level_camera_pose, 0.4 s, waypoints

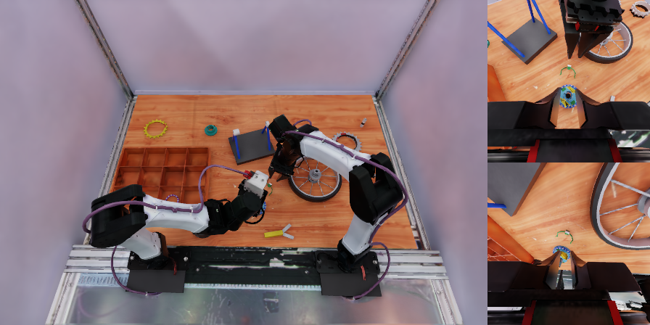R 97 854 454, -16 97 17, 92 21 -34, 23. L 30 847 377, 46 44 77, 85 1 -52, 34. Camera 936, -2 86 51, 100 2 0
R524714363484597517592521466023 L507712344546544577585501448034

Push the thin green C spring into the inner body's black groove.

R524718366496600496577500436023 L507712344546544577585501448035
